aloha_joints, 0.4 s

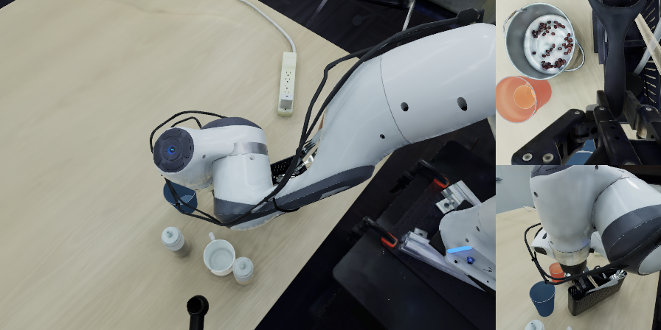R joints 43 32 -2 -99 -18 124 -14, 517 376 148, 10 -29 -95, -89 39 -21, 22. Camera 237 549 894, 33 -30 -90, -69 -73 -1
[0.749, 0.567, -0.035, -1.727, -0.309, 2.161, -0.244, 0.25]

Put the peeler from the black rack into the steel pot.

[0.562, 0.502, 0.086, -1.738, -0.166, 2.209, -0.712, 0.00]
